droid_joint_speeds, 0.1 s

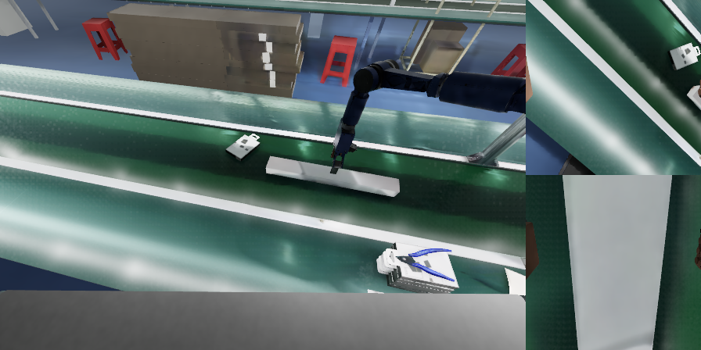R joints -6 63 -48 103 75 135, 569 -264 85, 0 0 -100, -98 21 0, 74. L joints -86 10 -86 76 -137 110, 282 481 678, 56 0 -83, 46 -83 31, 75. Torso joints 49. Base. Camera 23 -1 684, 64 0 -77, 1 -100 0

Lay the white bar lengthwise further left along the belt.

done
